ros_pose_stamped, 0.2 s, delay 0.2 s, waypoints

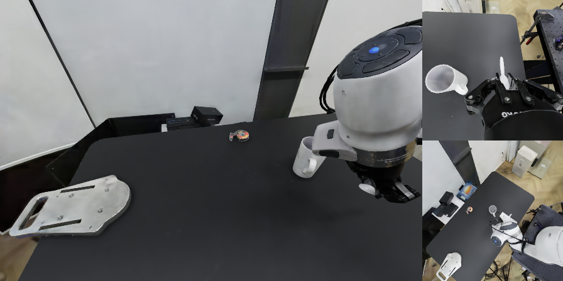R 402 41 152, -5 -57 -82, -100 4 4, 28. Camera 270 458 473, 76 -19 -63, -24 -97 1
pose: {position: {x: 0.4024, y: 0.0407, z: 0.1525}, orientation: {x: 0.667, y: -0.682, z: 0.194, w: 0.229}}
gripper: {position: 0.0275}

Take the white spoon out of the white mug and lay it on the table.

pose: {position: {x: 0.3889, y: 0.0314, z: 0.1013}, orientation: {x: 0.629, y: -0.682, z: 0.244, w: 0.284}}
gripper: {position: 0.0003}
